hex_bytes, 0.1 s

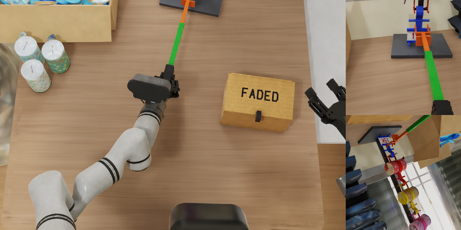R 314 972 402, -50 3 86, -81 -38 -46, 62. L -16 1244 549, 20 57 80, 97 -1 -24, 23. Camera 1324, 0 94 34, 100 0 0

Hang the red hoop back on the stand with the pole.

8008008008008008000057A8809794800800800FFF
